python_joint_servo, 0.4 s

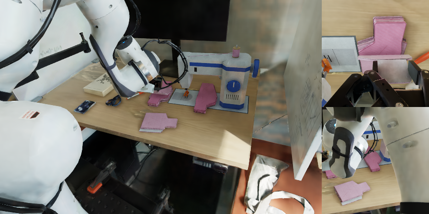R joints 28 45 -14 -111 -40 189 49, 658 239 82, 48 11 -87, -21 98 0, 53. Camera -14 -303 610, 64 48 -60, 53 -84 -11
arm.servo_j([0.489, 0.791, -0.249, -1.942, -0.706, 3.292, 0.856])
arm.gripper.move(0.053)

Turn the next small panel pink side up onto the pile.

arm.servo_j([0.537, 0.853, -0.309, -1.935, -0.695, 3.351, 0.885])
arm.gripper.move(0.035)
